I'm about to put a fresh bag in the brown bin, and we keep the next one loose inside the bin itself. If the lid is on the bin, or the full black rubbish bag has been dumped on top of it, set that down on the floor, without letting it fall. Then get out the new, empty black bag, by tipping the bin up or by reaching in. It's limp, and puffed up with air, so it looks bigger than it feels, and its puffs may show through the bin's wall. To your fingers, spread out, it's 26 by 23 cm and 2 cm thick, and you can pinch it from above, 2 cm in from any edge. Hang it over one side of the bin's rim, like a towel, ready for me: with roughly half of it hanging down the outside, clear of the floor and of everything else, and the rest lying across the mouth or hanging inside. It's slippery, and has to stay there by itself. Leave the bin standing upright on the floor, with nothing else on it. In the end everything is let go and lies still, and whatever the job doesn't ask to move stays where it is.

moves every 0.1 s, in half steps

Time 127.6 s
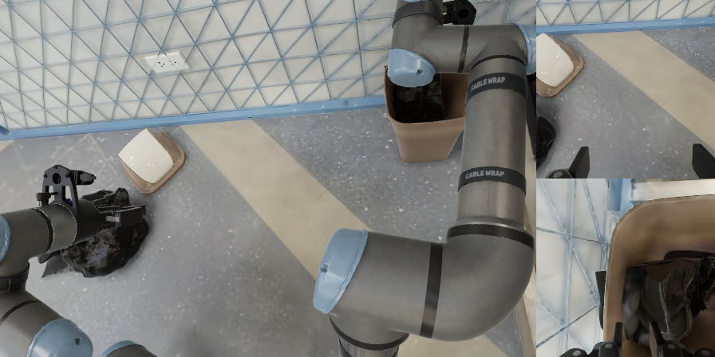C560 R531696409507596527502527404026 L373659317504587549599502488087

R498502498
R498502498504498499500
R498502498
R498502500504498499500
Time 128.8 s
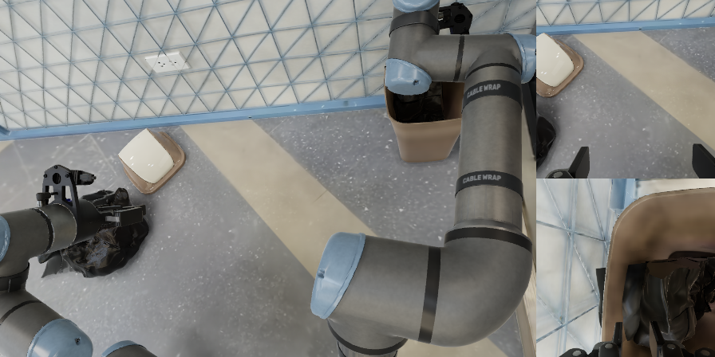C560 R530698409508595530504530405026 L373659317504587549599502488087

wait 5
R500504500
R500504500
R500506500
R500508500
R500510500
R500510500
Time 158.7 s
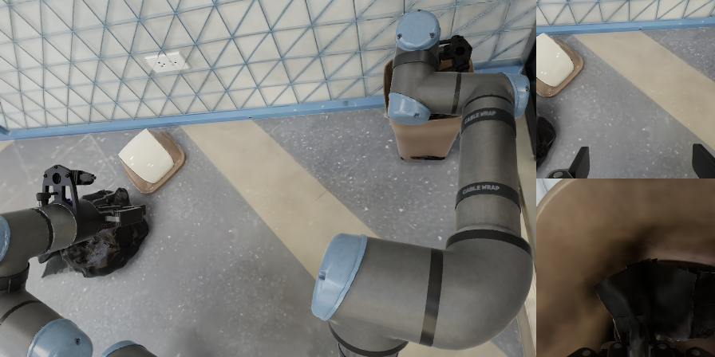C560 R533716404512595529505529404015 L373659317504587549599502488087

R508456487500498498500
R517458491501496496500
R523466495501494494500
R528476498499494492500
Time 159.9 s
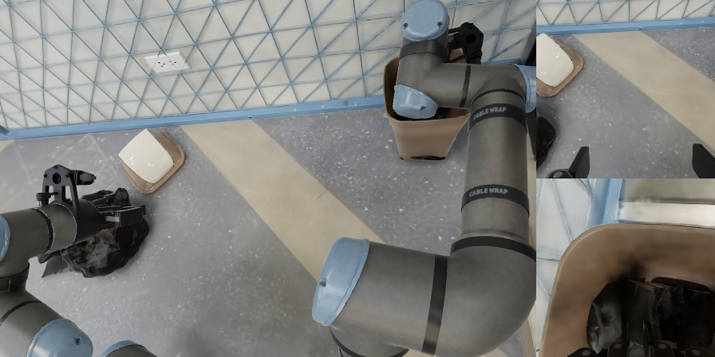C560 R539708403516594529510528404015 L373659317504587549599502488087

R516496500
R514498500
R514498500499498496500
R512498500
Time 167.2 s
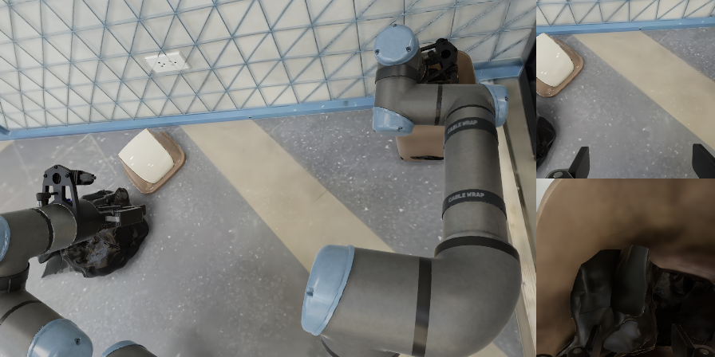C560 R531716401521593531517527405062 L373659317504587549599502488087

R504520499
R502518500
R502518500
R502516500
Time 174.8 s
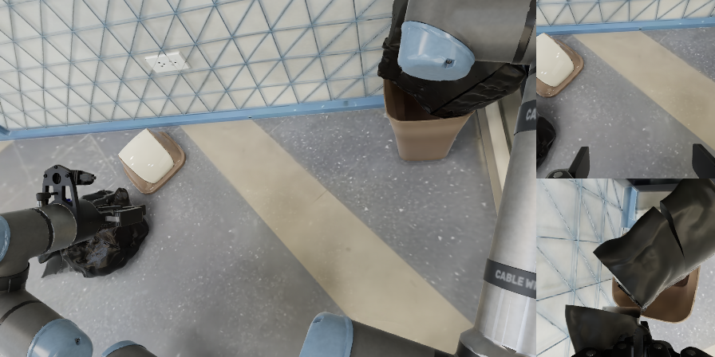C560 R530637378503591542503541409010 L373659317504587549599502488087

R477458455499494506490
R478468457499492506490
R478472459497492507490
R478474459497492507490
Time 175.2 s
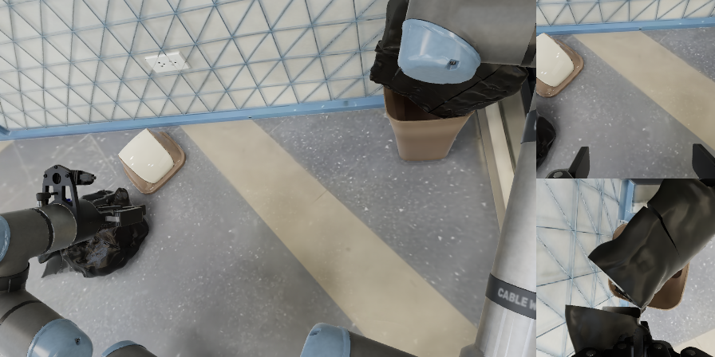C560 R527633373500591541505541409010 L373659317504587549599502488087

R480478462497492507490
R478484463497492507490
R476492463497492505490
R474496461497490505490
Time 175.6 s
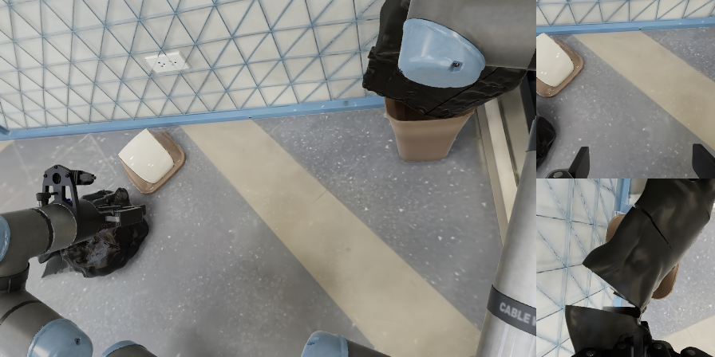C560 R524631369496592540507540409010 L373659317504587549599502488087

R472502460495490505490
R472504460495490505490
R470504458495490507490
R470504458495490507490
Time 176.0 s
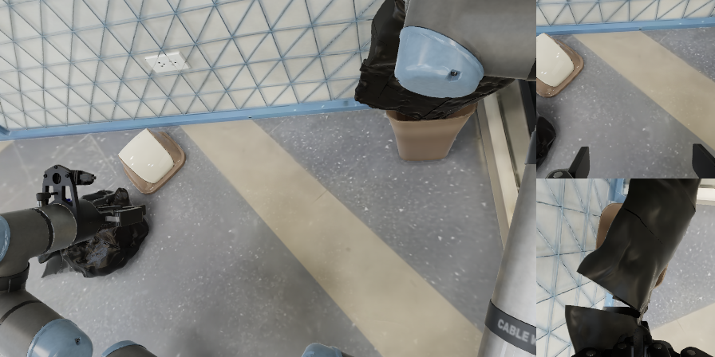C560 R521631364493592537510538408010 L373659317504587549599502488087

R472504460495490507490
R472504460495488505490
R472504460495488505490
R472506460495488505490
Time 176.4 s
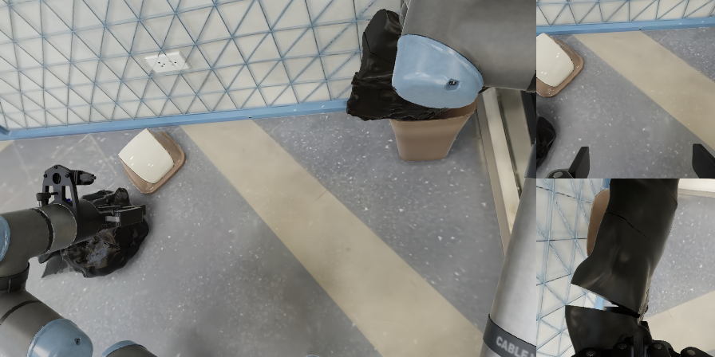C560 R517632359489593535513536408010 L373659317504587549599502488087

R470506460495488505490
R470506460495490507490
R470506460495490507490
R470506458495490507490
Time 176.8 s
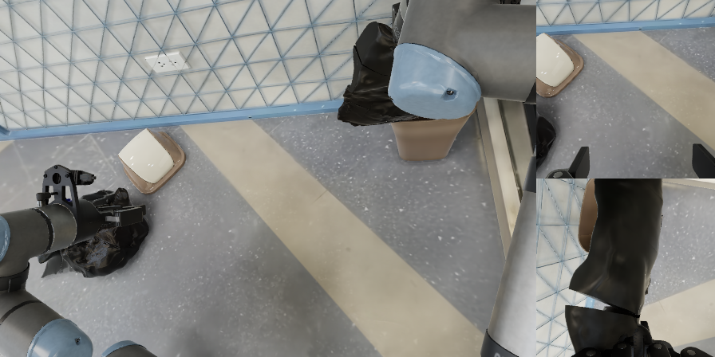C560 R513633355485593532517535408010 L373659317504587549599502488087

R472504460495490505490
R472506462495488505490
R470508462493486505490
R468510462493484505490
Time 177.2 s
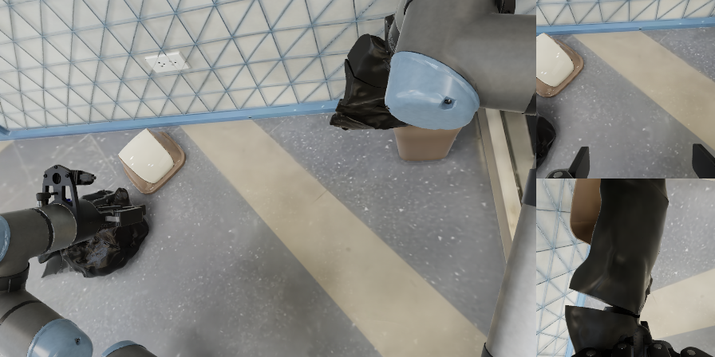C560 R510633350482594529521533408010 L373659317504587549599502488087

R466512462493482505490
R464512463493482505490
R464512463493482505490
R469510468495484505490
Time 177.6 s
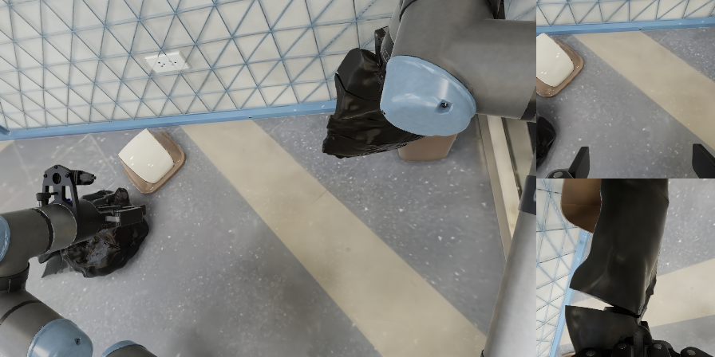C560 R506635346478594525527530409010 L373659317504587549599502488087

R468514472492480503490
R466518477492476503490
R465522479490472503490
R465522483490472501490
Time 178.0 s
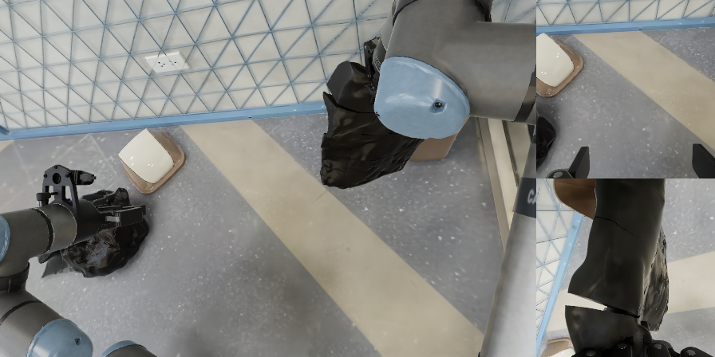C560 R502637342474595520535528410010 L373659317504587549599502488087

R466526489488470502490
R466530491488468502490
R465532493488466502490
R471528496490470501490
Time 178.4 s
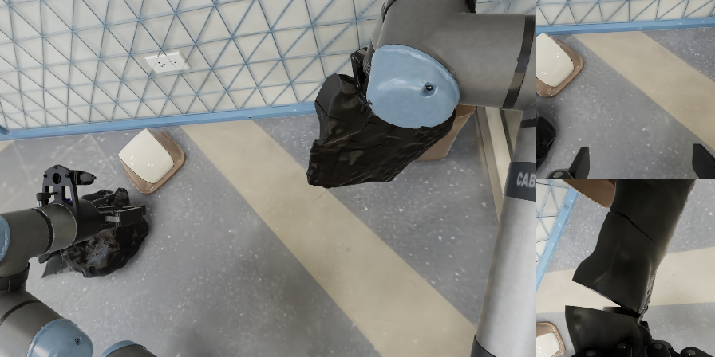C560 R498640341472595512546524415010 L373659317504587549599502488087

R471528496490470501490
R471528496490468499490
R469530496490466499490
R473526496490470499490
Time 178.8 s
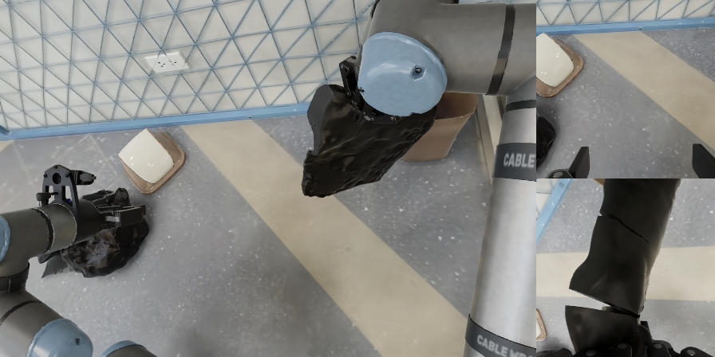C560 R494643340471595504557521420010 L373659317504587549599502488087

R471528496490470499490
R471530496490468499490
R469532496488466502490
R473528498490470501490
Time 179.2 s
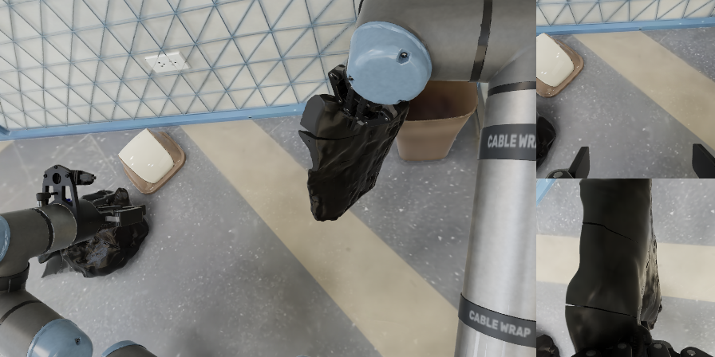C560 R491647340471596496567517428010 L373659317504587549599502488087

R471528498490470501490
R471528496490468501490
R469530496490466499490
R473526498490470499490
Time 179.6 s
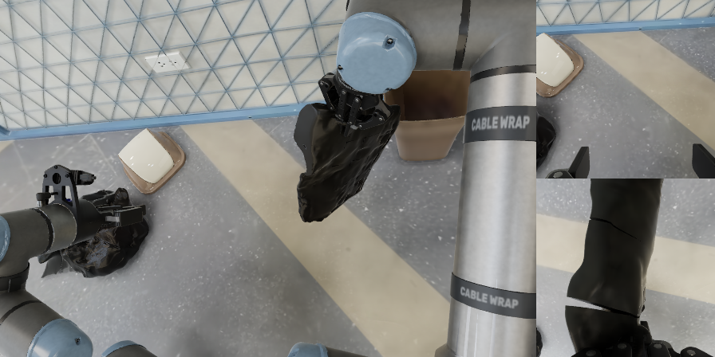C560 R487650339471595488576515436010 L373659317504587549599502488087

R471528496490470499490
R471530496490468499490
R469532496488466500490
R473528498490472501490
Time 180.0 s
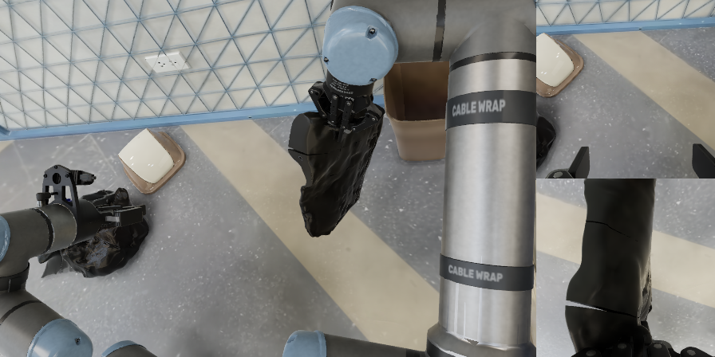C560 R484653339474594481583512446010 L373659317504587549599502488087

R471528498490470501490
R471528498490470501490
R471528496490470501490
R473526496490470499490
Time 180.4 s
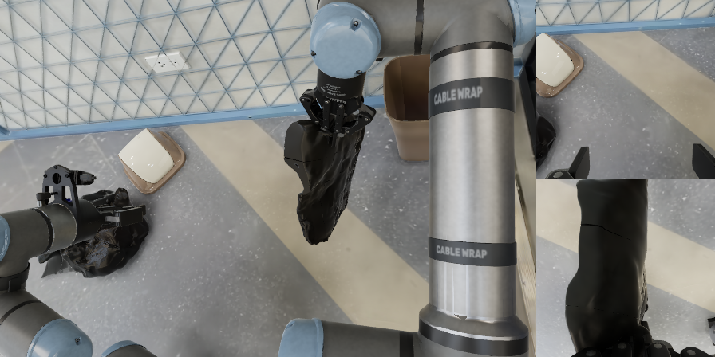C560 R481657338476593474589511457010 L373659317504587549599502488087

R475526498490472499490
R477524497492474499490
R480522499492476499490
R480520499492478501490
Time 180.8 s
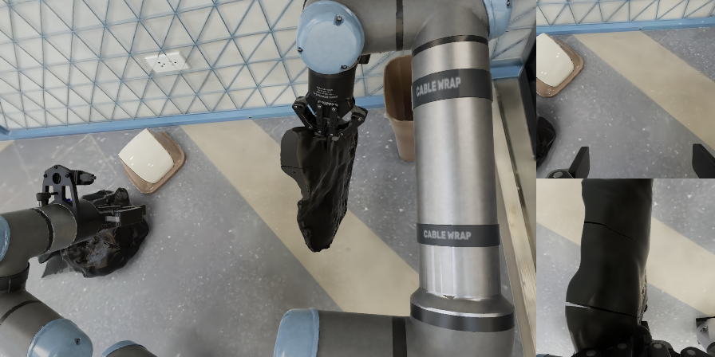C560 R478659338479592468594509466010 L373659317504587549599502488087

R482520499494480501490
R484518498494482501490
R486516498494484501490
R488514500496486501490
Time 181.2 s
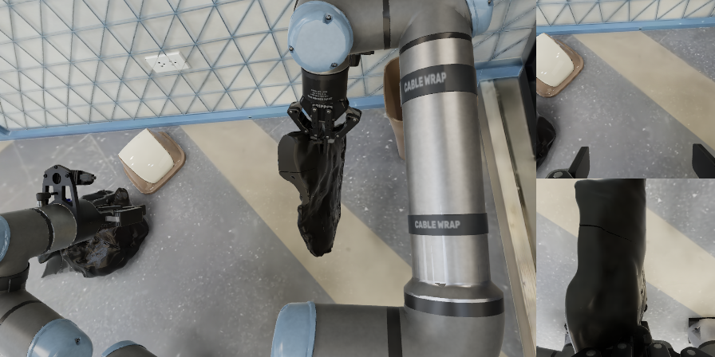C560 R476661338482592464596509474010 L373659317504587549599502488087

R490512499496488501490
R490512499496488501490
R490510499496490501490
R492510499496490499490
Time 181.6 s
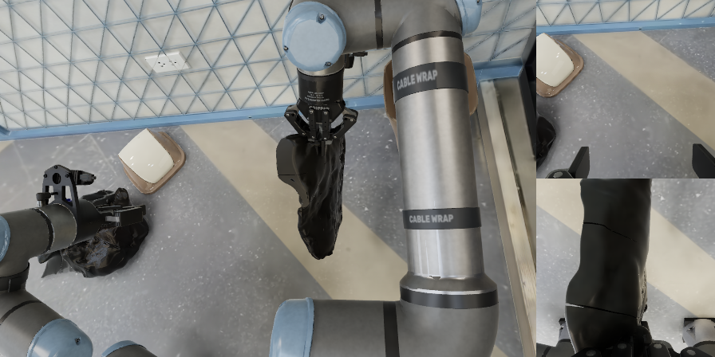C560 R474663337483591462597509478010 L373659317504587549599502488087

R492508501496492499490
R492508501496492499490
R494508501498492500490
R494508501498492500490
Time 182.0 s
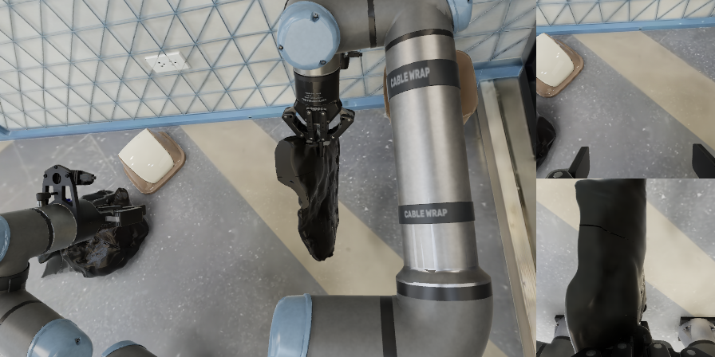C560 R474664337485590460598508481010 L373659317504587549599502488087

R494508501498492500490
R494508501498494500490
R494508501498494500490
R494506501498494500490
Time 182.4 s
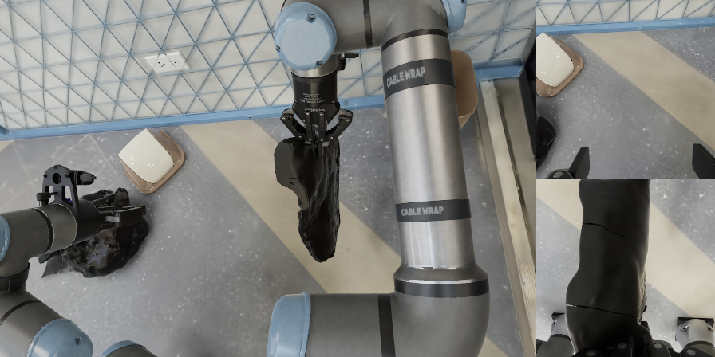C560 R473664337486590459598508484010 L373659317504587549599502488087

R494506499498494500490
R494506499498494500490
R494508499496494501490
R496506501498494500490
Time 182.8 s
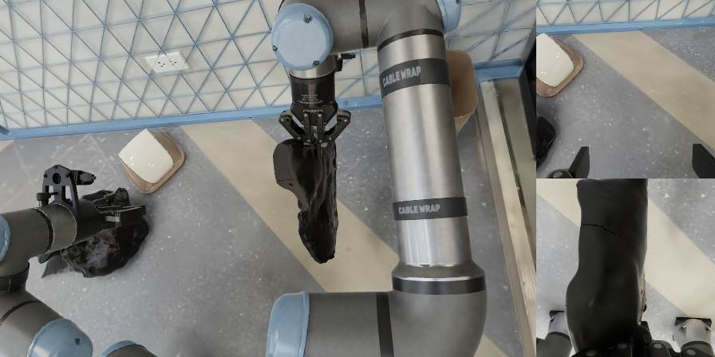C560 R472665337487590458599508486010 L373659317504587549599502488087

R496506501
R498504502
hold
hold
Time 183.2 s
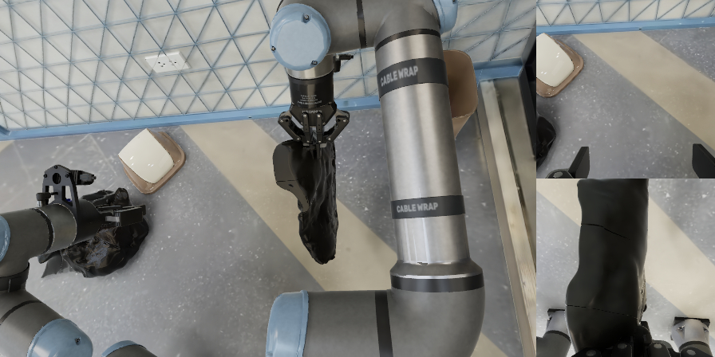C560 R472665337488590457599508488010 L373659317504587549599502488087

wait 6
R505500509504500499490
R511502521510500499490
R517502532516500498490
R522502539520500495490
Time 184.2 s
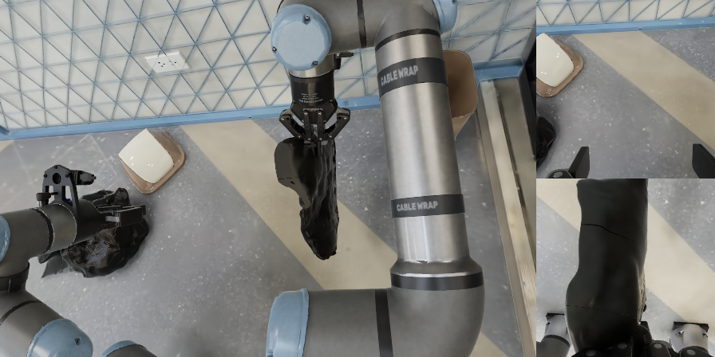C560 R473666340488591460599508489010 L373659317504587549599502488087

R518500530516500498490
R521498531518500497490
R521500533518500497490
R524500537520500497490
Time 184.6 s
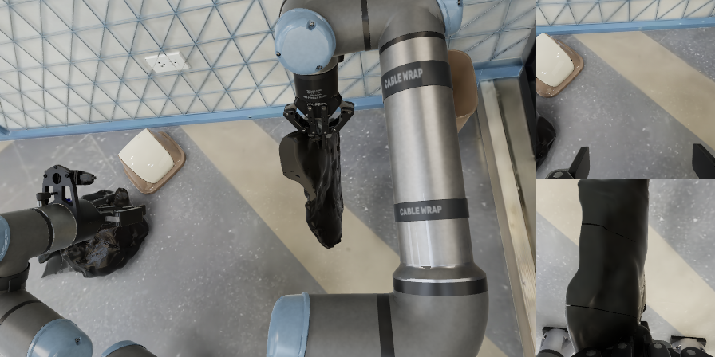C560 R475666344489594467599507489010 L373659317504587549599502488087

R524500541521500495490
R521500533520500495490
R521498533520500495490
R523498535520500497490
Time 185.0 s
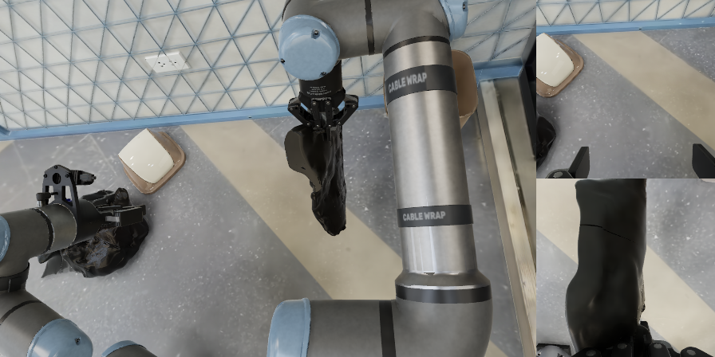C560 R477667348491596474599506490010 L373659317504587549599502488087

R524498539522500497490
R526500541522500497490
R521500535520500497490
R523500535518500497490
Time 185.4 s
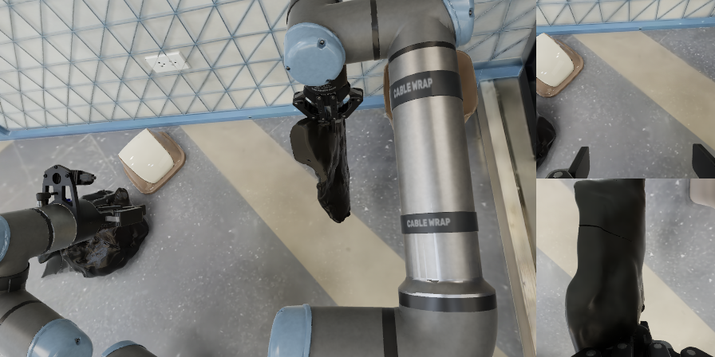C560 R480667353492598483599506491010 L373659317504587549599502488087

R523500535518500497490
R526500539520500497490
R526500541520500495490
R526500539520500495490
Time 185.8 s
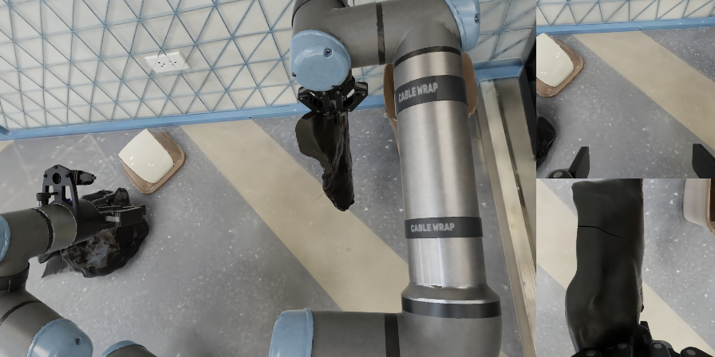C560 R483668358494599490599505491010 L373659317504587549599502488087

R526500541520500495490
R526500541520502497490
R526500541518502497490
R526500539518502497490
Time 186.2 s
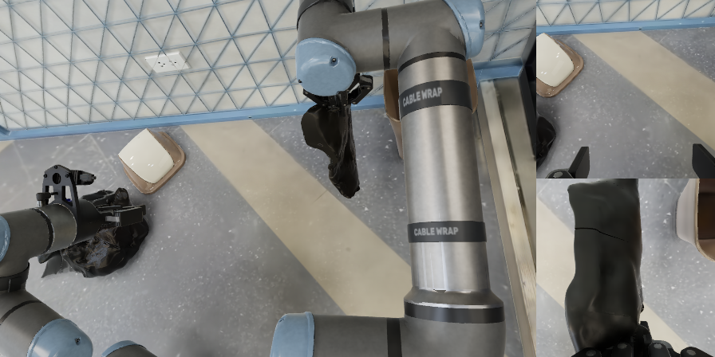C560 R486668363495600498600505491010 L373659317504587549599502488087

R525500535516500498490
R523500533516500498490
R520498525512500498490
R518498524512500498490
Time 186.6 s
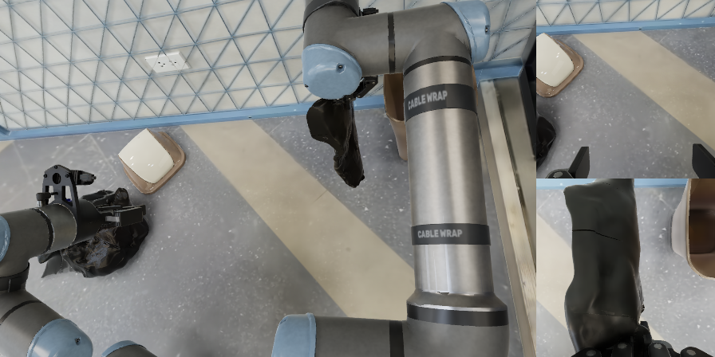C560 R488668367496600504600504492010 L373659317504587549599502488087

R517498522510500499490
R517498520510502497490
R515498518510502497490
R515498518508502497490
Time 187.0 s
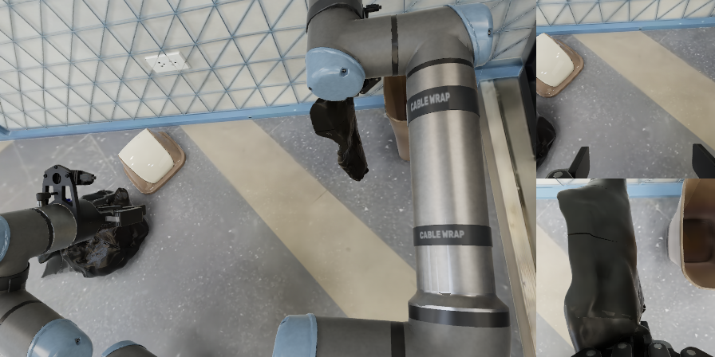C560 R490669370497600507600503492010 L373659317504587549599502488087

R512498516508502499490
R512498514508500499490
R512498512506500499490
R510498511506500499490
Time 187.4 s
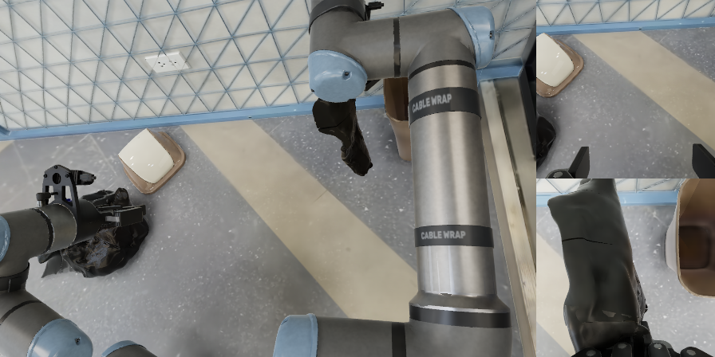C560 R491669372498599510600503492010 L373659317504587549599502488087

R509498509
R509498509
R507498507504500499490
R507498507
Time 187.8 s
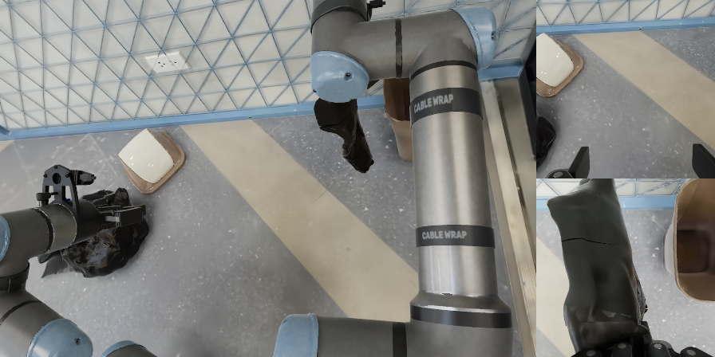C560 R492669373498599512600503492010 L373659317504587549599502488087

R507498507504500499490
R507498507
R507498507504502499490
R507498507
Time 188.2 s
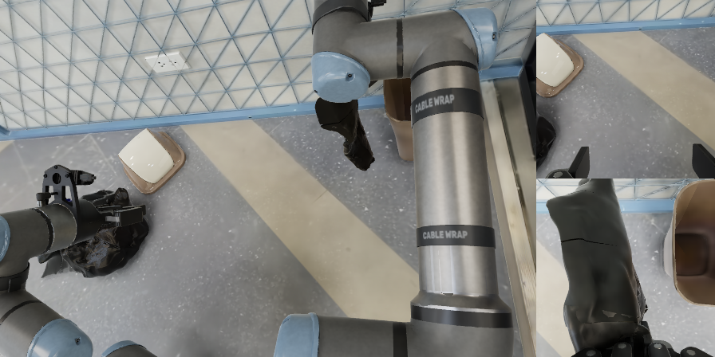C560 R492669374498599513600503492010 L373659317504587549599502488087

R507500505504502499490
R507500505
R507500505504502499490
R507498505
